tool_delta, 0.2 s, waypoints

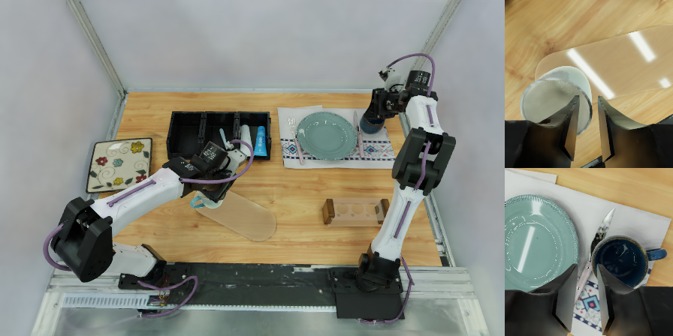R 411 841 717, -38 68 63, 92 20 34, 23. L -105 842 407, 32 88 36, 74 0 -67, 24. Camera 947, -1 86 51, 100 1 0

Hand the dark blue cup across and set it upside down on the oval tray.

R480509531500499500501 L501501491499498500501
